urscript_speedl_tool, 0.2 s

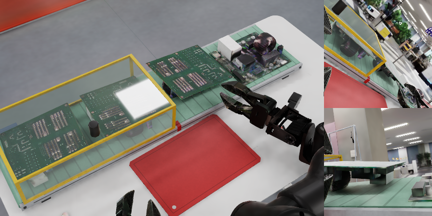R 185 1030 954, -78 1 63, -8 99 -12, 31. L -51 974 553, 4 17 98, 76 63 -14, 50. Camera 1128, 0 76 65, 100 0 0

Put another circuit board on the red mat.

speedl(in_tool([-0.002, -0.003, 0.052, 0.00, 0.00, 0.00]), a=5) # right
rq_move(171) # right
speedl(in_tool([0.000, 0.000, 0.000, 0.00, 0.00, 0.00]), a=5) # left
rq_move(120) # left
